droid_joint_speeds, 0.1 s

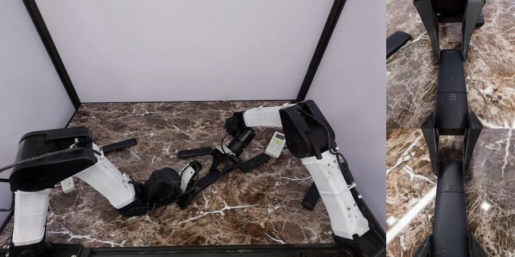R joints 33 143 106 -69 -51 -110, 295 -83 15, -53 60 -59, 75 66 0, 37. L joints -65 117 43 44 -14 -8, 232 -11 19, 57 -66 -50, -76 -65 1, 36. Camera -174 -20 663, 73 3 -68, 4 -100 -1

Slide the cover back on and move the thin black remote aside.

[0.02, 0.01, 0.00, 0.00, -0.02, -0.02, 1.00, -0.03, 0.00, -0.01, 0.01, -0.05, -0.04, 0.73]
